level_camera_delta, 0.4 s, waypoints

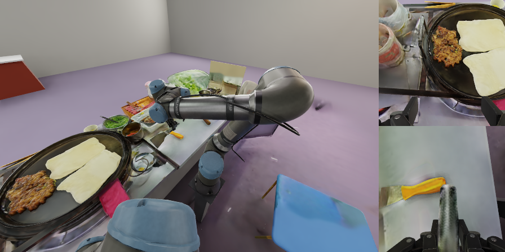R -114 526 588, 15 98 14, 69 0 -72, 31. L -611 298 45, -37 87 32, 66 1 75, 88. Camera 728, 0 66 75, 100 0 0

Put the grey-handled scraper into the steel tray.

R495463633491504501469
